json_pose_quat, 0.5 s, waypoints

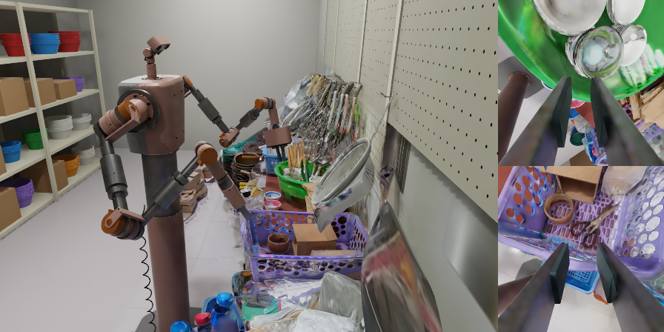R 445 -403 214, 46 18 -87, 38 -93 0, 26. L 560 222 210, 22 -26 -94, 84 -43 32, 16. Camera 573 -1559 819, -10 93 -34, 99 10 0
{"right": {"position": [0.445, -0.403, 0.214], "rotation": [0.047, -0.948, -0.186, -0.252], "gripper": 0.026}, "left": {"position": [0.560, 0.222, 0.210], "rotation": [0.172, 0.846, 0.504, 0.030], "gripper": 0.016}}

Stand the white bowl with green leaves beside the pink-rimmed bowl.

{"right": {"rotation": [0.047, -0.948, -0.187, -0.252]}, "left": {"position": [0.582, 0.221, 0.161], "rotation": [0.171, 0.844, 0.508, 0.028]}}
